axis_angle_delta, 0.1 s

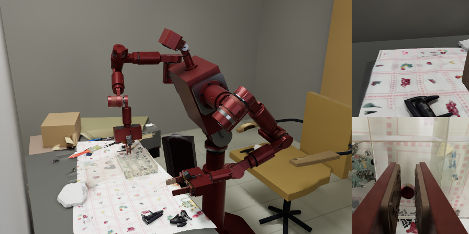R 448 -138 60, 0 0 -100, 100 6 0, 8. L 377 421 148, 100 1 -7, 1 -100 -1, 74. Base. Camera 727 1545 869, -29 -89 -34, -95 31 0

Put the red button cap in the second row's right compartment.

right position: 0.1 0.1 -2.5; gripper: 0.2
left position: 0.0 0.0 0.0; rotation: 0.27 0.96 0.01 0.1
